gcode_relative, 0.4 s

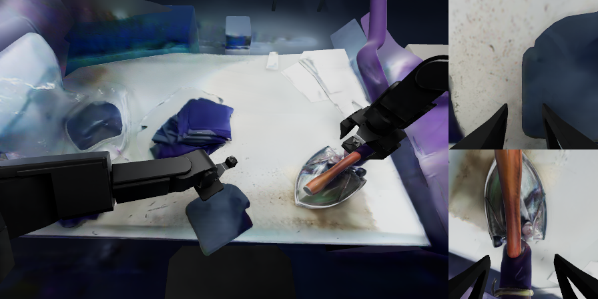R 487 -319 186, 1 0 -100, 84 54 1, 74. L 422 81 34, 0 0 -100, -83 -56 0, 39. Base. Camera 218 25 636, 50 0 -87, 0 -100 0

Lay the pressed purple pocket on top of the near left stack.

T1 G91 G1 X-0.4 Y1.0 Z2.5 A0.1 B-0.1 C0.3 S75.0
T2 G91 G1 X-5.0 Y0.2 Z-4.2 A0.2 B0.5 C-0.4 S39.8
